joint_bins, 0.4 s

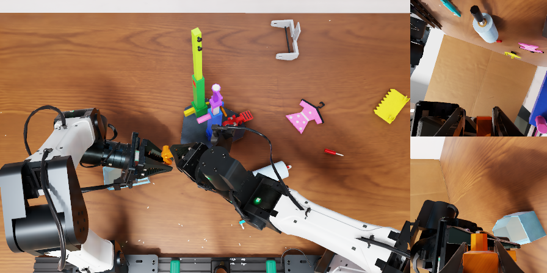R joints 58 83 44 9 4 88, 249 99 183, 54 68 -49, -26 -42 -87, 18. L joints 7 101 54 -73 67 -79, 234 126 143, -7 -93 -36, 95 5 -32, 21. Camera 29 36 909, 33 0 -94, 0 -100 0

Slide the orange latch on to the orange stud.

127 128 129 127 126 128 0 150 140 146 83 114 170 58
